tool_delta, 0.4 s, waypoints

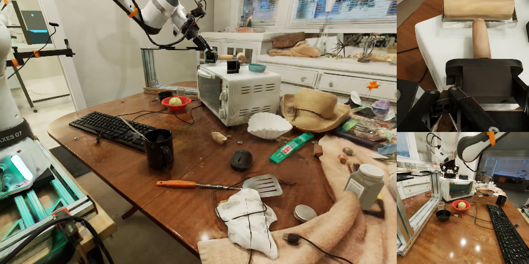R 57 111 989, 67 73 -12, -16 -2 -99, 57. Camera 366, -1 47 88, 100 2 0

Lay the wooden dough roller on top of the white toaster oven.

R493511517499505504467
